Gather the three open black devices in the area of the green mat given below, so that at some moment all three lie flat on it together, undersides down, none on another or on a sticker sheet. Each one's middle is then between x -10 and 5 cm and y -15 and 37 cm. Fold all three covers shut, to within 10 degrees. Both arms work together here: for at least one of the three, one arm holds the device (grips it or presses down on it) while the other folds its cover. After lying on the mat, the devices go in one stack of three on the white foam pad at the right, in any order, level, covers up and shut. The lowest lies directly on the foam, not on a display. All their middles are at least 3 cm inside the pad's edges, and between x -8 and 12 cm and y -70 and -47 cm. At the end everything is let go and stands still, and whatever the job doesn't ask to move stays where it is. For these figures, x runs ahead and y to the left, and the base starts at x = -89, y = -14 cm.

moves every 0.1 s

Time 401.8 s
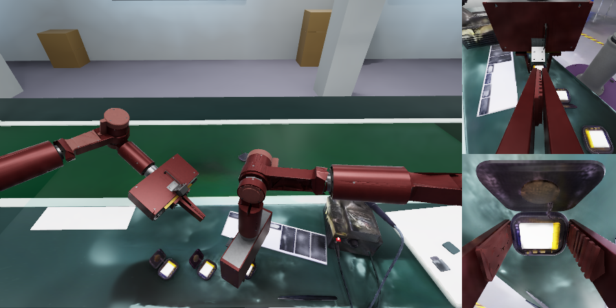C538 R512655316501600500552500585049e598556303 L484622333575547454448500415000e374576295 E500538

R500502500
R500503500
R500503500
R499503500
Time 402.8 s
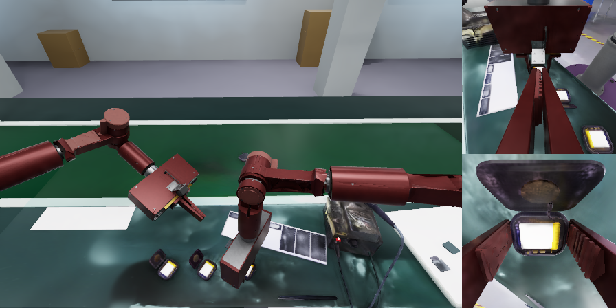C538 R512656316501600500552500586049e598556303 L484622333575547454448500415000e374576295 E500538

hold
hold
R500500500500500500521
R500499500500500500521
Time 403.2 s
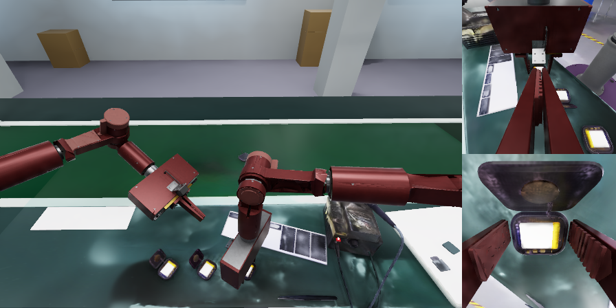C538 R512655316501600500552500586062e598556303 L484622333575547454448500415000e374576295 E500538

R500488500500500500514
R500477500
R502469499502500502500
R503465497503500505500
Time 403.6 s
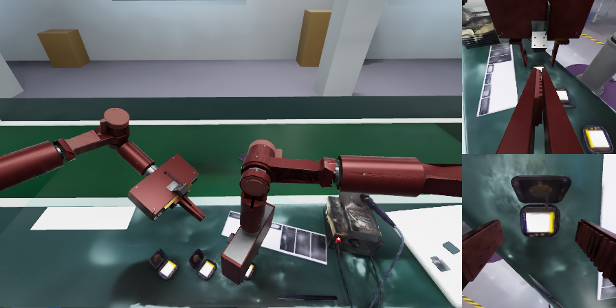C538 R512646315499600501551499586069e602551302 L484622333575547454448500415000e374576295 E500538

R507470496505500509500
R509475495507500511500
R509482496505500509500
R506488498503500506500
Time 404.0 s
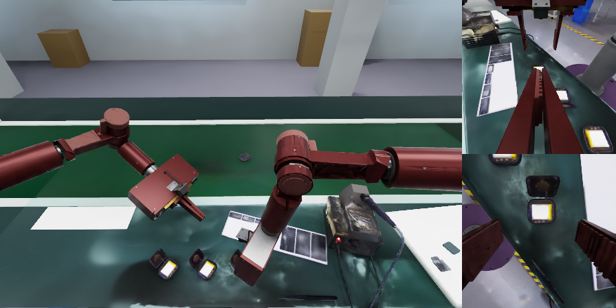C538 R515637313486599508551500586069e615545300 L484622333575547454448500415000e374576295 E500538

R503495500502500503500
hold
hold
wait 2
R501502502501501501500e503501500
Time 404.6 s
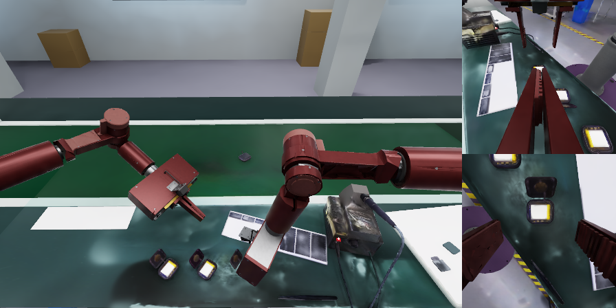C538 R516636313484598510552500586069e618545299 L484622333575547454448500415000e374576295 E500538

R502508510506502505500e513504497
R503514516510503510500e525507494
R504516516512502514500e534510491
R502513509513501517500e539512488
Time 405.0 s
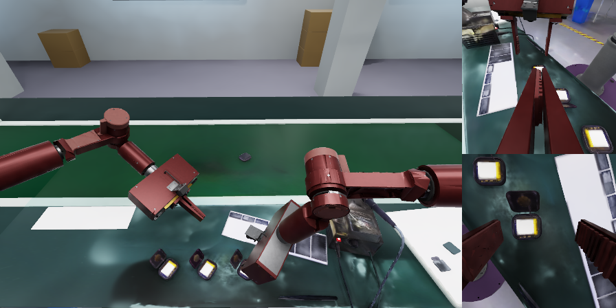C538 R516640319468591526555496583069e628547297 L484622333575547454448501415000e374576295 E500538

R500508498511499519500e539512486
R498503488508496518500e536510485
R498500484505496514500e528508487
R499499487503497509500e517505491
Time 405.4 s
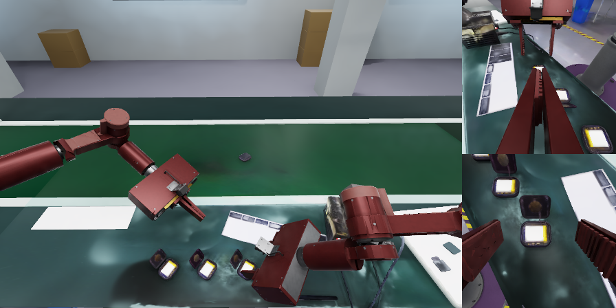C538 R515641315447578533552499585069e641551292 L484622333575547454448500415000e374576295 E500538

R500500495501499503500e507502496
hold
hold
hold
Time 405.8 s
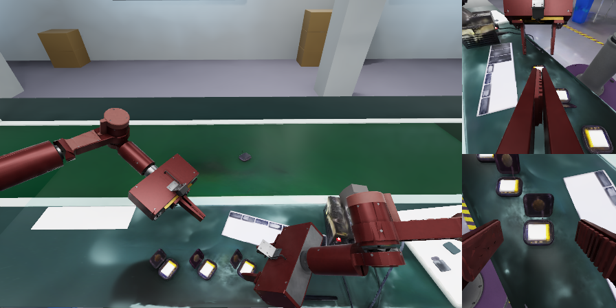C538 R515641314446577533552500585069e642551291 L484622333575547454448500415000e374576295 E500538

hold
R497503500e496496502
R491512500500500501500e482485508
R487521502e466471513
R490524505e457463513
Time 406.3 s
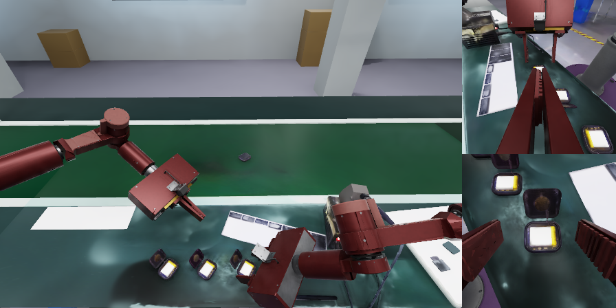C538 R512648315445576533553501585069e634544294 L484622333575547454448500415000e374576295 E500538

R496522507e459464509
R500514506e471475505
R500506503e488490502
hold
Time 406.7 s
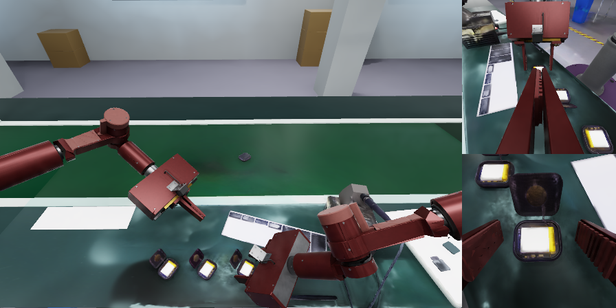C538 R511652317445576534553501585070e623535297 L484622333575547454448500415000e374576295 E500538

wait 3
R500501500
R501502500
R500503500
R500503500
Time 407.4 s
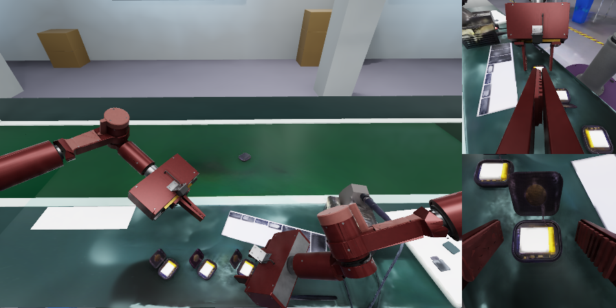C538 R511653317445576534553500585070e623536297 L484622333575547454448500415000e374576295 E500538

R500503500
R500503500
R500503500
R500503500
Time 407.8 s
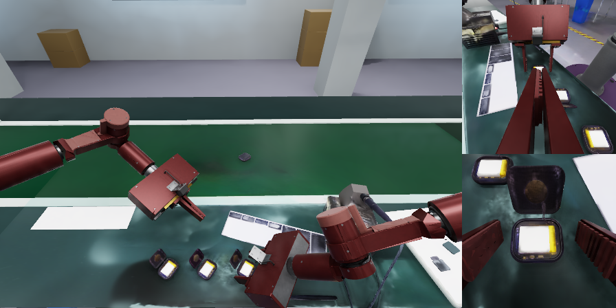C538 R511654317445576534552500585070e623537297 L484622333575547454448500415000e374576295 E500538

R500503500
R500503500
R500500500
hold
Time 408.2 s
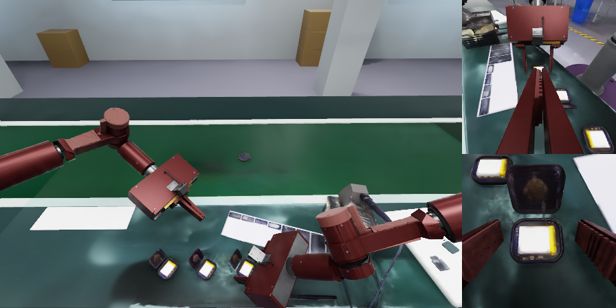C538 R511654317445576534552500585070e623537297 L484622333575547454448500415000e374576295 E500538

hold
hold
R500501500500500500460
R500501500500500500460
R500500500500500500460
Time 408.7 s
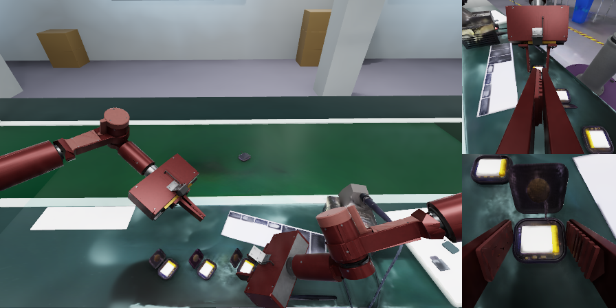C538 R511654317445576534552500585049e623537297 L484622333575547454448500415000e374576295 E500538

R500500500500500500460
R500501500500500500460
hold
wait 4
L517526493e510512501
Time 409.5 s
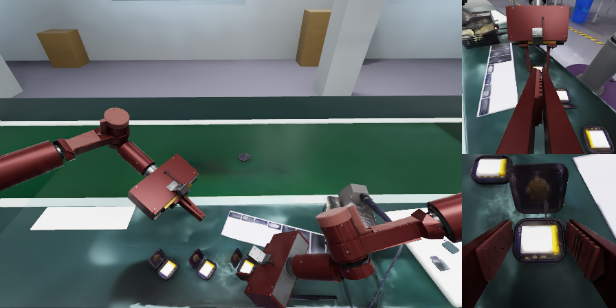C538 R511654317445576534552500585049e623537297 L485624333576547455448501414000e375578295 E500538

L550573475e528536501
L557583465e532542499
L530543478e518523498
L507509494
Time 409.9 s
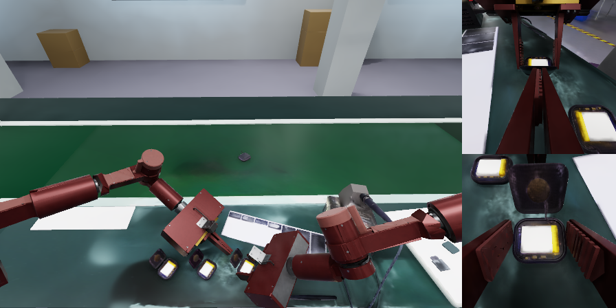C538 R511654317445576534552500585049e623537297 L501646323575546454447500415000e383589295 E500538

L500500500
hold
hold
L503501498
L506500497
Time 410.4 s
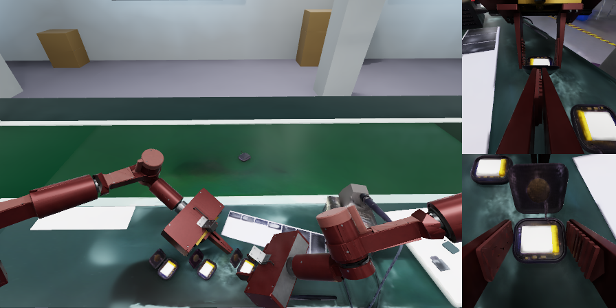C538 R511654317445576534552500585049e623537297 L501646324576547454448501415000e383589295 E500538

L507500496
L507500495
L507501495
L507501496
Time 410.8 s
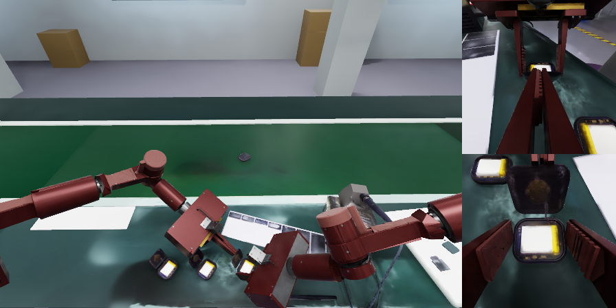C538 R511654317445576534552500585049e623537297 L504646322576546454448501415000e384589295 E500538

L507501496
L507501495
L508501495
L507501495
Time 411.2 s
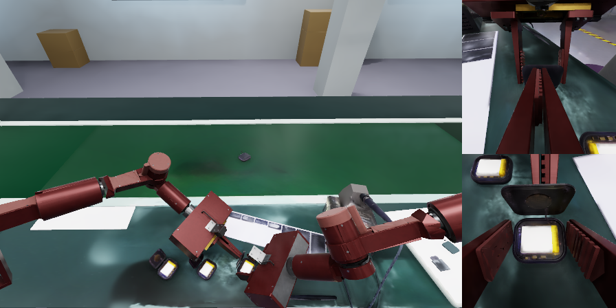C538 R511654317445576534552500585049e623537297 L507646320576546454448501415000e385589295 E500538

L507501495
L507502496
L504501497
L503502498
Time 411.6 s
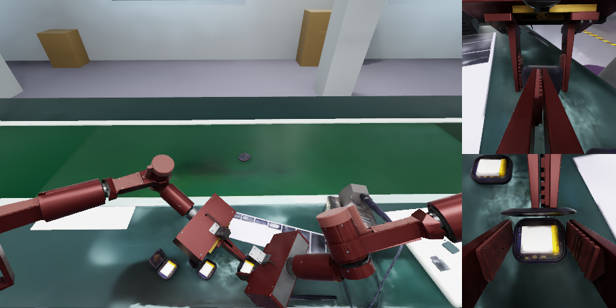C538 R511654317445576534552500585049e623537297 L510647319576546454448501415000e386589295 E500538

L504503498
L503503498
L502503498
L503503498
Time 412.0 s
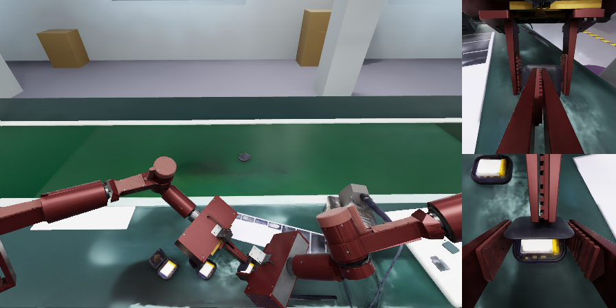C538 R511654317445576534552500585049e623537297 L511648318576546454448501415000e387590295 E500538

L503502498
L502503498
L502503498
L502503498
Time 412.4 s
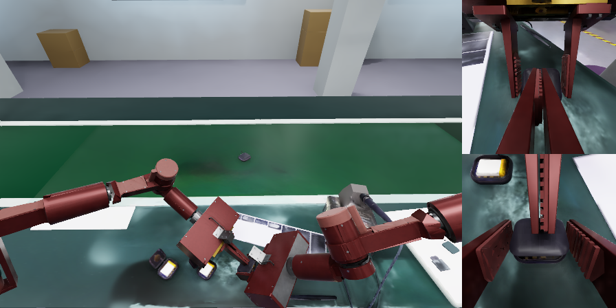C538 R511654317445576534552500585049e623537297 L512648317576546454448501415000e388590295 E500538

L501503499
L501503499
L501502499
L501502499
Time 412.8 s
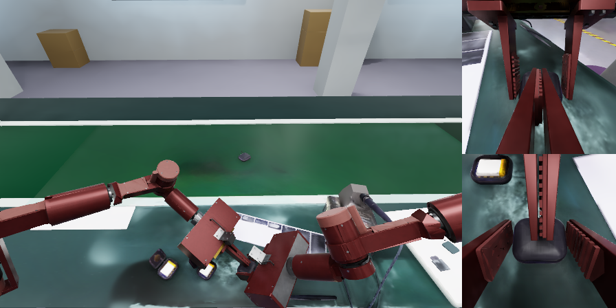C538 R511654317445576534552500585049e623537297 L513649317576546454448501415000e388591295 E500538

L501502499
L501502499
L501503499
L501503499
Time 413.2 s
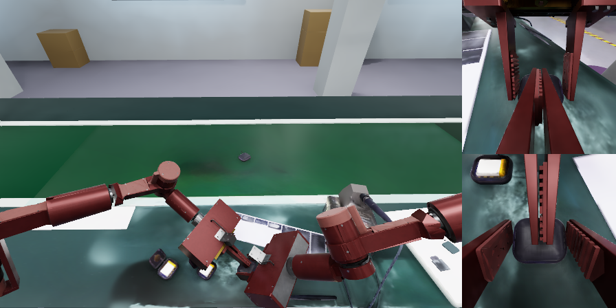C538 R511654317445576534552500585049e623537297 L513650316576546454448501415000e389591295 E500538

L500503499
L500502500
L500502500
L500500500
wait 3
L492490502
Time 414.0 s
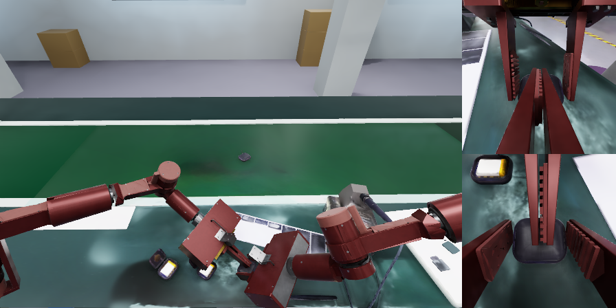C538 R511654317445576534552500585049e623537297 L513650316576546454448501415000e388591295 E500538

L485479503
L471472507
L460471509
L456470511
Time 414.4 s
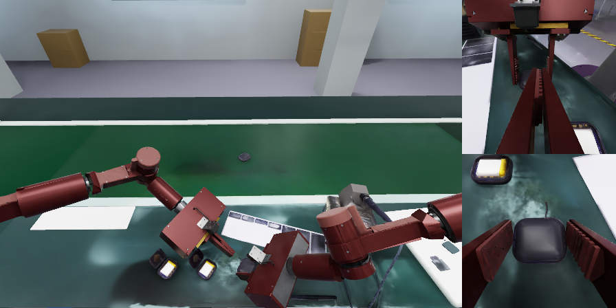C538 R511654317445576534552500585049e623537297 L500639319576547454448501415000e378585294 E500538

L456470510
L456470511
L456470510
L457471510
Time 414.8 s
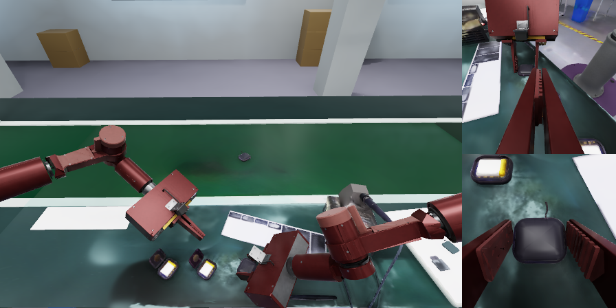C538 R511654317445576534552500585049e623537297 L482627323576547454448501415000e366579291 E500538

L457471510e478493489
L467478508e484498491
L477485505
L489493502
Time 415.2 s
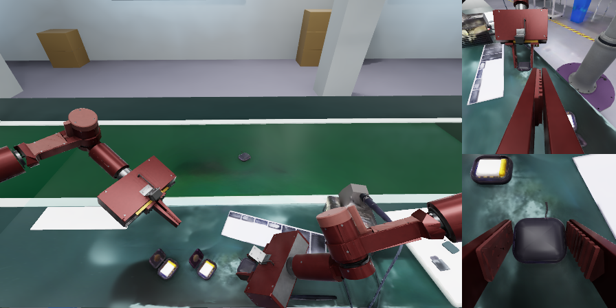C538 R511654317445576534552500585049e623537297 L470618326576547454448501415000e360577288 E500538

L497498501
hold
hold
R503497505500501500490e503499499
R513489518502504499490e514497495
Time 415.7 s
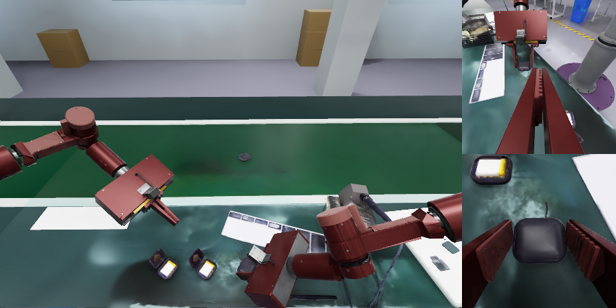C538 R512653319446576535553500585049e625537296 L469618326576547455448501415000e360577287 E500538

R526478534503509498490e528496489
R540467546503513498490e540494482
R554458552503515498490e550492474
R565451552502516498490e556493467
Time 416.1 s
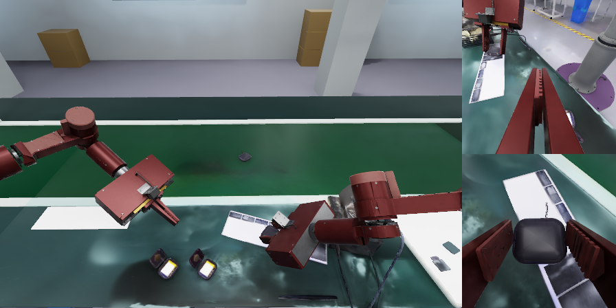C538 R531639338456577547567493574049e642535287 L469618326576547455448501415000e360577287 E500538

R573445546500516498490e559495459
R576441536499514499490e558497453
R576440525498512501490e555499448
R572441513498510503490e550503446
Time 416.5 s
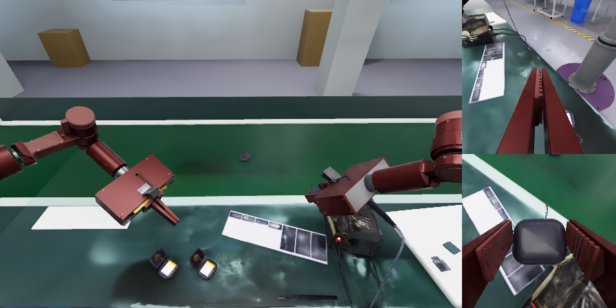C538 R562614351466578553579493560049e665534268 L469618326576547455448501415000e360577287 E500538

R565443504498507504490e543506446
R556449497498504505490e535507451
R545457493499503505490e527508457
R532467492500502504490e518507468
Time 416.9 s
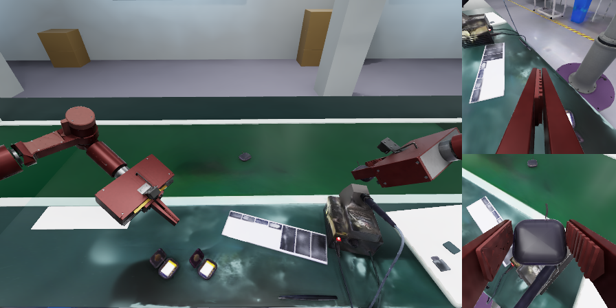C538 R583595349465577553583499556049e678536250 L469618326576547455448501415000e360577287 E500538

R518481495e510504481
R507493498e504502493
hold
hold
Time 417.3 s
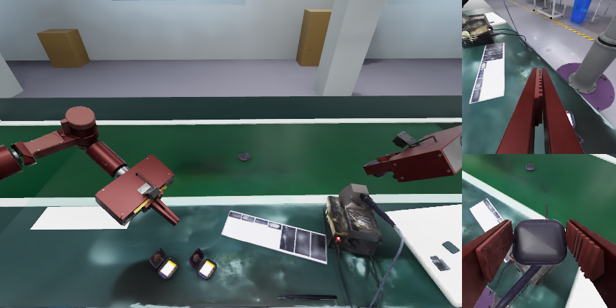C538 R586591348464576553583500556049e681538245 L469618326576547455448501415000e360577287 E500538

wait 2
R507507504499501501490e502505497
R528526514498504505490e508514489
R560551524498508508490e514524477
R594576525498514508490e517529466
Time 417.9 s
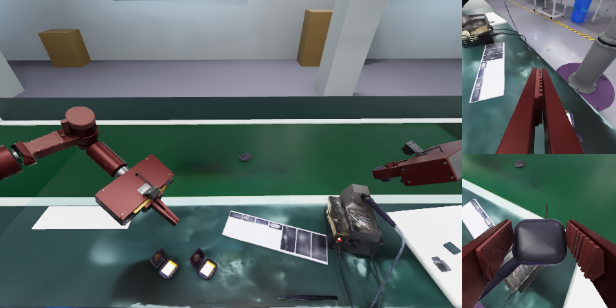C538 R603605356462574555586507550049e684543239 L469618326576547455448501415000e360577287 E500538

R623592515498519504490e516528459
R643598496498521499490e514522455
R587559490499513498490e507510472
R583551479499512496490e505505474
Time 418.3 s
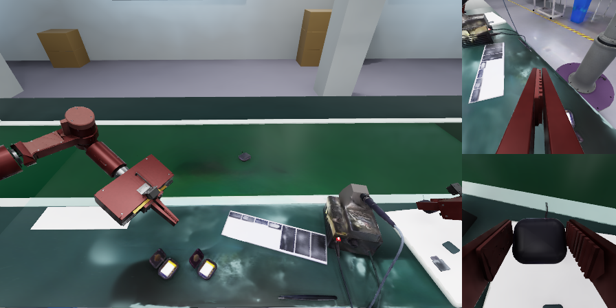C538 R649636355476575562596507528049e689551224 L469618326576547454448501415000e360577287 E500538

R600553472500513493490e504504471
R583545470498512493490e503501477
R531517486499505497490e501500491
R505503497
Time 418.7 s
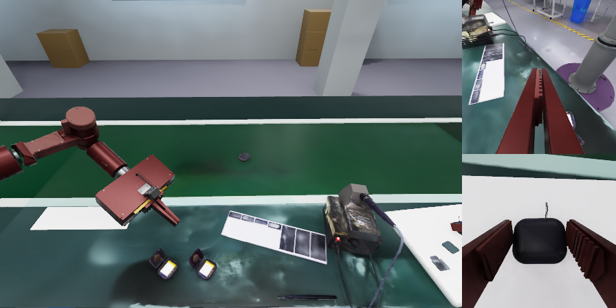C538 R675649347489577563599500516049e690552217 L470618326576547454448501415000e360577287 E500538

hold
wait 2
R500502500
R500503501
R500503501
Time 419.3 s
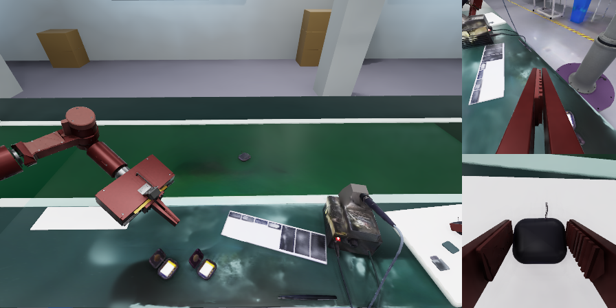C538 R674650347489576564599501516049e690552217 L470618326576547454448501415000e360577287 E500538

R500503500
hold
R499502500
R500502500
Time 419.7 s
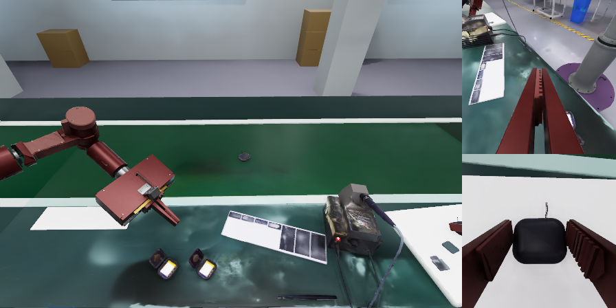C538 R674650347489576564599501516049e690552217 L470618326576547454448501415000e360577287 E500538

R500503500
R500503500
R499502500
R499502501
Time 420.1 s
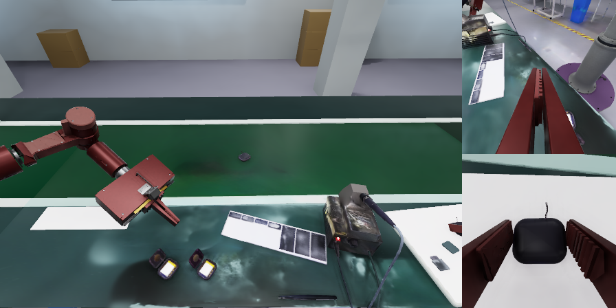C538 R674651347489576564599501516049e690552218 L470618326576547454448501415000e360577288 E500538

R500503500
R500503500
R500500500
hold
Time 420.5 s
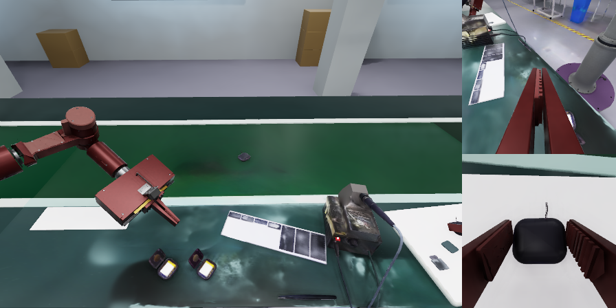C538 R674651348489576564599501516049e690552218 L470618326576547454448501415000e360577287 E500538

hold
hold
R500500500500500500521
R499500500500500500521
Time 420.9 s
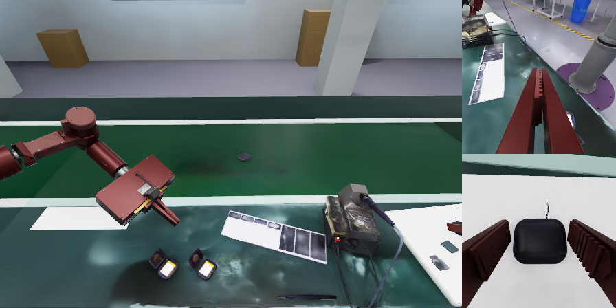C538 R674651348489576564599501517062e690552218 L470618326576547454448501415000e360577287 E500538

R494486500500499500515
R490471501
R474466502499497499500
R459466502498494499500
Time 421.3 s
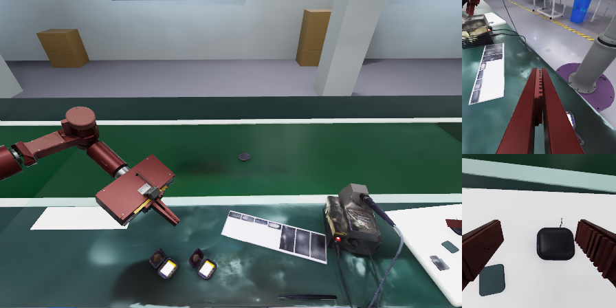C538 R667641347487578562598501519069e690551215 L470618326576547454448501415000e360577287 E500538

R453466502498493499500
R453466502498493499500
R453466502498493499500
R453467502498493499500
